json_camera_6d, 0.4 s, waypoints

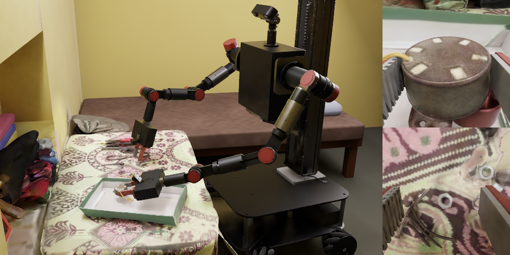R -250 134 2000, -27 95 17, -54 -30 79, 47. L -266 242 1680, -95 20 25, 15 -42 89, 51. Camera 855, 0 -94 -34
{"right": {"position": [-0.250, 0.134, 2.000], "rotation": [-0.798, -0.121, -0.590, -0.539, -0.297, 0.789], "gripper": 0.047}, "left": {"position": [-0.266, 0.242, 1.680], "rotation": [-0.285, -0.884, -0.371, 0.145, -0.423, 0.895], "gripper": 0.051}}

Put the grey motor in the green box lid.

{"right": {"position": [-0.251, 0.136, 2.002], "rotation": [-0.794, -0.119, -0.596, -0.547, -0.288, 0.786], "gripper": 0.045}, "left": {"position": [-0.269, 0.250, 1.687], "rotation": [-0.273, -0.887, -0.372, 0.144, -0.420, 0.896], "gripper": 0.070}}
